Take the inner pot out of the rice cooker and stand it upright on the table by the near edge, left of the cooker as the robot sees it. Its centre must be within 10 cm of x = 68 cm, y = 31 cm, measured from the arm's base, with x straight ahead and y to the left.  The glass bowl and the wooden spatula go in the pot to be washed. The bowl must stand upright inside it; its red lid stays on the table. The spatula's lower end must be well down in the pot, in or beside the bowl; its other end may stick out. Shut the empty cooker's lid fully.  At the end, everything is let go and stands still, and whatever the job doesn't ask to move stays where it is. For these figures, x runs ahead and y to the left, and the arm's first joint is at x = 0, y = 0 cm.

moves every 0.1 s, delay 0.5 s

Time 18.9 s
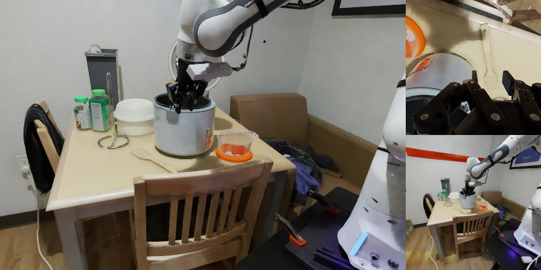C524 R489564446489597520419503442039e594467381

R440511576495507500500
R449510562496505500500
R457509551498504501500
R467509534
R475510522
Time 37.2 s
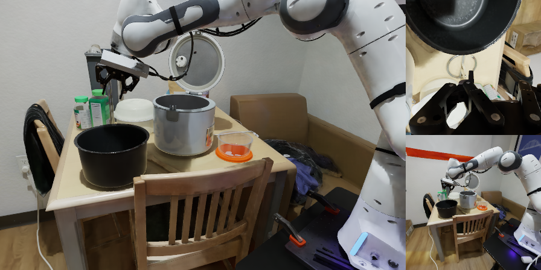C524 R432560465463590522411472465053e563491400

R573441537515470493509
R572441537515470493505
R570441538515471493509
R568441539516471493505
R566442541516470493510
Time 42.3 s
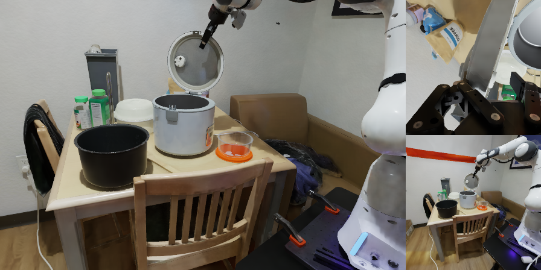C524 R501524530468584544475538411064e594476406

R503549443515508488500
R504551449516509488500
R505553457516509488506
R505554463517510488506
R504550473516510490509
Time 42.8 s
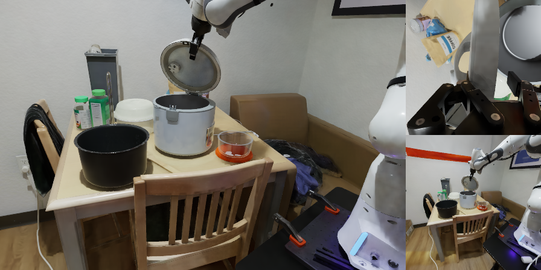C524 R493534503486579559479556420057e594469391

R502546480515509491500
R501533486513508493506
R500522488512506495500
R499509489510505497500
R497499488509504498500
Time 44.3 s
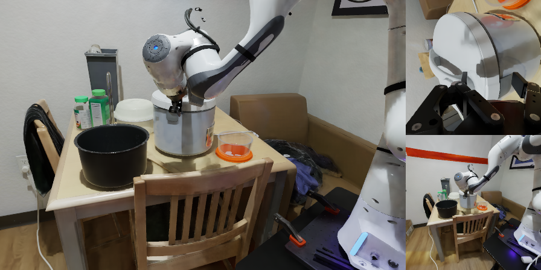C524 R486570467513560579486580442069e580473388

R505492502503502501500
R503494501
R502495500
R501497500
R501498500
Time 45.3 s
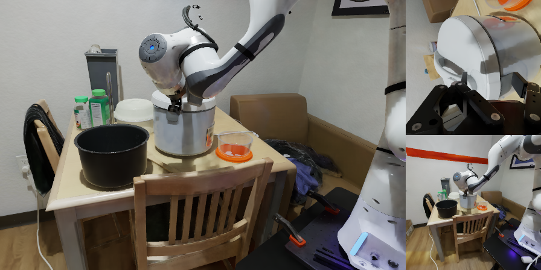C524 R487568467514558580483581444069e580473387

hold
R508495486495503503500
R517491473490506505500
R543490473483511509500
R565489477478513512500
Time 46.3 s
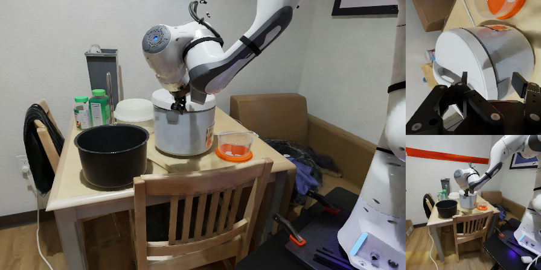C524 R496566461518567572472574438069e588469382

R565534541475514517493
R551543550476513516489
R540550557477513516494
R532555564478512515489
R527558570478512515494
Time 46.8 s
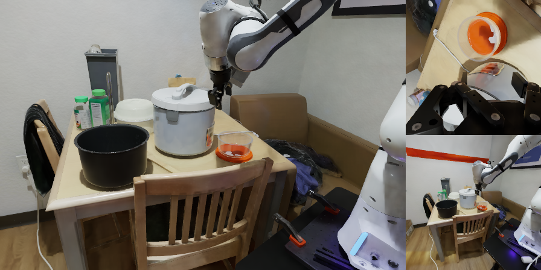C524 R531568468517588544447545429068e605463375

R521554570480511513491
R518551569482510512500
R511541557485507509494
R505532546488505508500
R497519532492502505500
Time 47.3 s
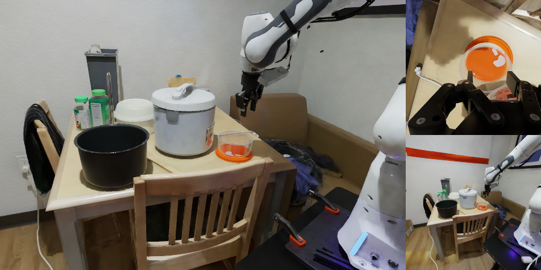C524 R553584484504599513427511433050e606465385

R493510520495500504500
R490503512496499503500
R491501508497499503500
R492500507498499503500
R492501507498499503500
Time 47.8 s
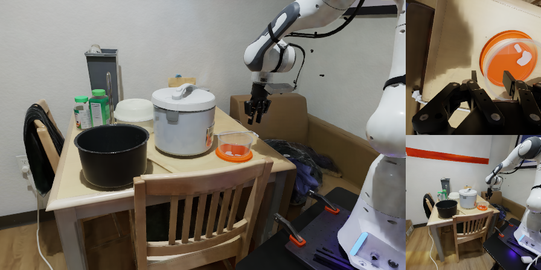C524 R562599501494600497419493442044e599473403

R494502506498499503500
R496503505
R498503503
R500502502
hold
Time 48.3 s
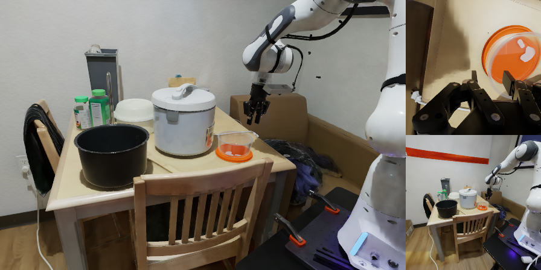C524 R561599503493600495419491442044e598475407

R500498499
R500498498
R500498498
R501498498
R501498498
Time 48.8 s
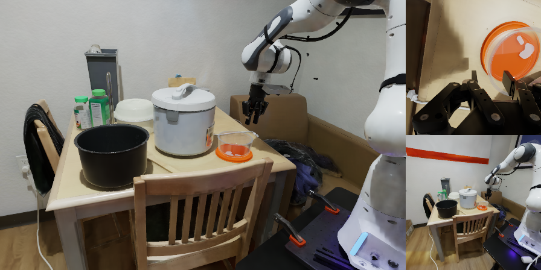C524 R560600504491599493419489442044e598476409

R501498498
R501498498
R501498498
R501498498
R501499498
R501500498
R501500498
R501501498
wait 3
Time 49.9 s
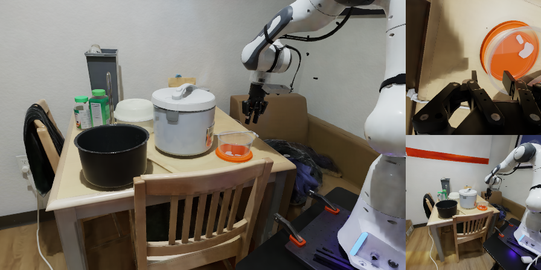C524 R559599505491599493419489442044e598476409

hold
hold
R496514499
R493528497501502499500
R491540497
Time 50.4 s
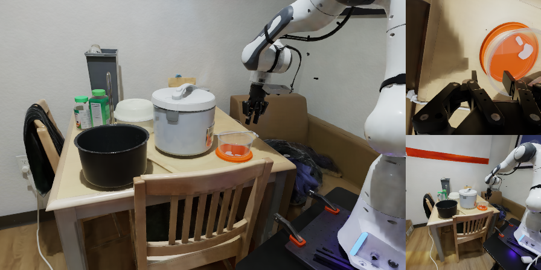C524 R560600504491599493419488442044e597476409

R489548499
R490549502
R491546504
R492532506
R493520507
R494510508
R494505508
R494504508
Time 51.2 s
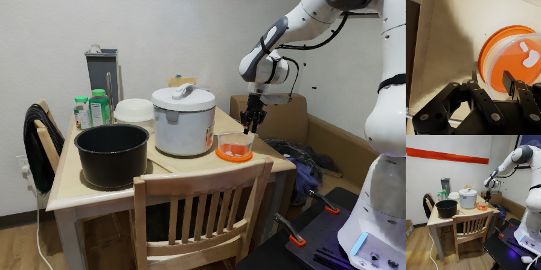C524 R559613500492599492419489443044e595479412

R494505507
R495505505500500501460
R497504504500500500460
R499503503500500500460
R500501502500500500469
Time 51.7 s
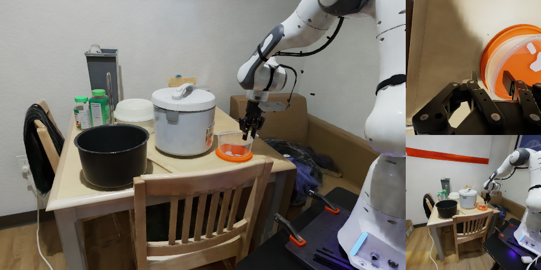C524 R558617501492599493418489443044e594481415

R501500500500500500478
R501499500500500500488
R501499499500500500495
R501499499500500500495
R501499499500500500495
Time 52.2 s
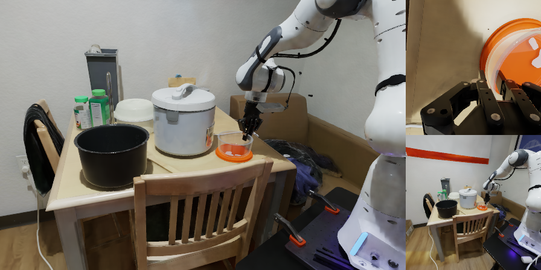C524 R557618502491599494418489443012e593482416

R501499499
R501499499
R501499499
R501499499
R501499499
R501499499
R501499499
R501499499
R501499499
R501499499
R501499499
R501499499
R501499499
R501499499
R501499499
R501499499
R501499499
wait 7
R504483500501499500495
R508467500501498500495
R511447494502496500495
R513432487502494499495
R508423466502493499495
R502421449502493498495
R491426434502493498495
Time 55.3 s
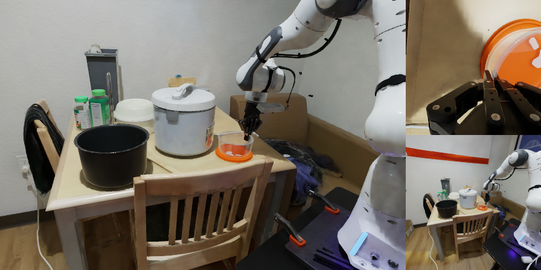C524 R557617502491599494418489444005e595480413

R481431424502493498495
R466441423503494498495
R456448426503494498495
R444457434504494497495
R437465442504495497495
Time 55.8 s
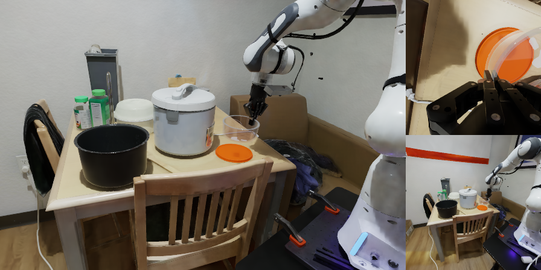C524 R559593495491600498422492438005e601471399

R431470450504495497495
R427474456503496497495
R423477463503496497495
R418478471503496497495
R411481480503496497495
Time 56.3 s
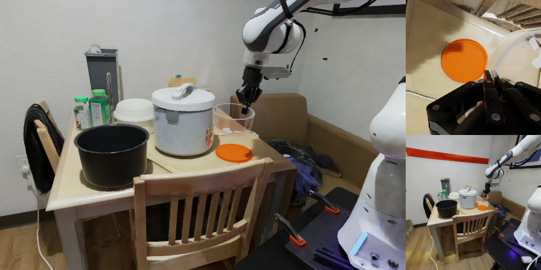C524 R540575469492600502428495431005e608463378

R406485487503496497495
R401491496502496497495
R398495502502496497495
R395498506501496497495
R393500509501496498495
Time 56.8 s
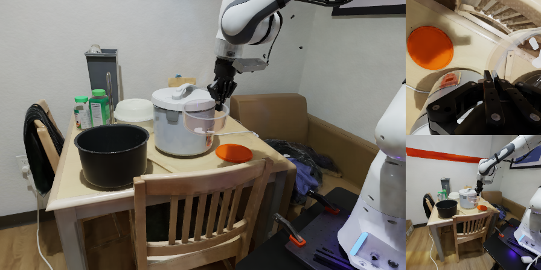C524 R513568451492599507433500426005e604464376

R392501509502496498495
R392502509502497498495
R399502508502497497495
R406502508502498497495
R423502509
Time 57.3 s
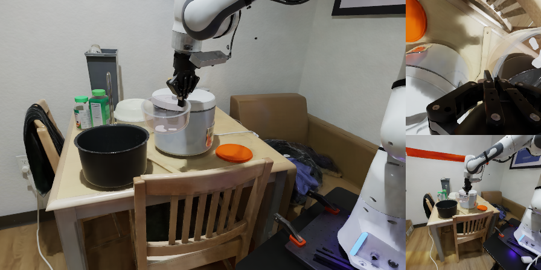C524 R481565447493599510439504421005e588470386

R438503510501500498495
R459503511
R474502511
R485501509
R491500507
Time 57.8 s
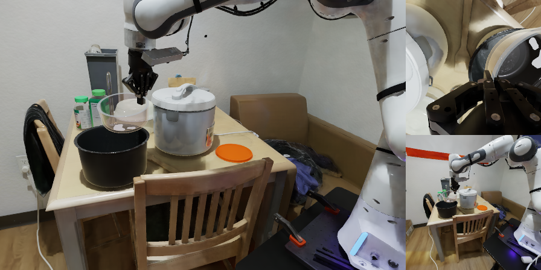C524 R448565447494599513444507417005e566486396

R494500505
R495501504
R494500504
R493497504
R495494504
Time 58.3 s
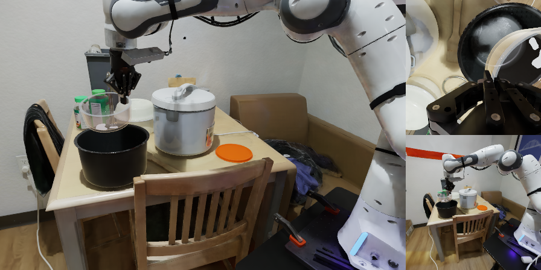C524 R441566449494599512444507417005e557495398

R497493504
R500494502
R501497501
hold
R502501499
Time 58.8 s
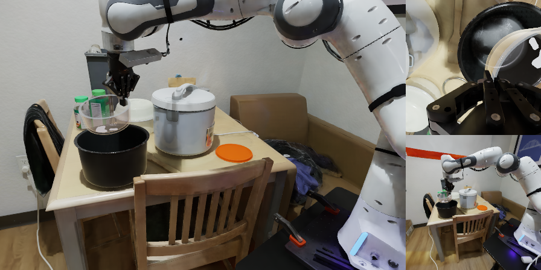C524 R439567449496599513444508417005e555498399

R502501499
R502501499
R502501499
R502501499
R502501499
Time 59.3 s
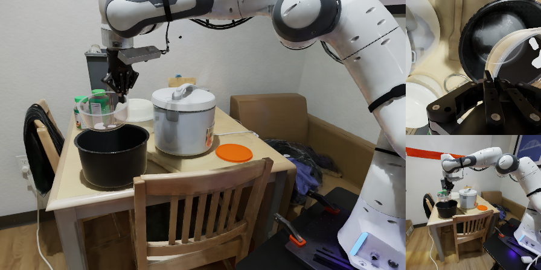C524 R439566450495599513444508418005e555499399

R502501499
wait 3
R500498500
R500498500
R500514501
R500531502499500499495
R499551503499500498495
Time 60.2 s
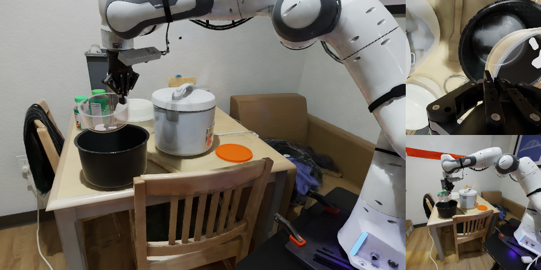C524 R439566449496599513444508418005e555499399

R498564503498500497495
R495572503498500497495
R493575503498500497495
R491573503498500498495
R490570503499500498495
R490558503
R489546503500499499495
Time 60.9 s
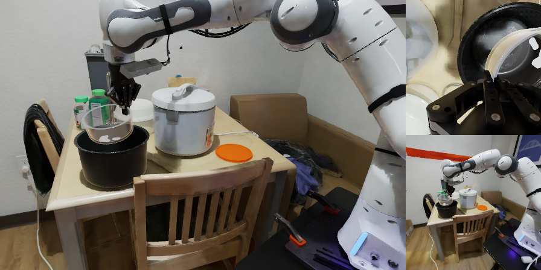C524 R442581449500599511444510418005e553502400

R487533503
R487525504
R487516504
R488511504
R489507504
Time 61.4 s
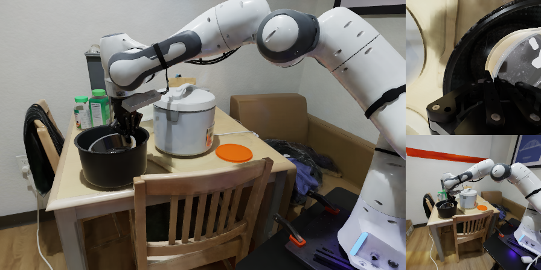C524 R443605449505599509444510418005e549511402

R489505504
R489504503
R490505503
R493504502
R496502502
